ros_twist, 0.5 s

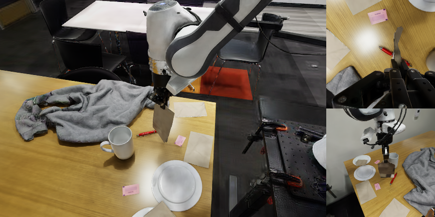R 587 -59 206, -1 0 -100, 49 87 -1, 9. Camera 477 406 696, 16 -67 -73, -97 -23 -1

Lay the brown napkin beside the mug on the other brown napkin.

twist: {linear: {x: -0.011, y: -0.182, z: -0.011}, angular: {x: 0.00, y: 0.00, z: -0.92}}
gripper: {position: 0.000}
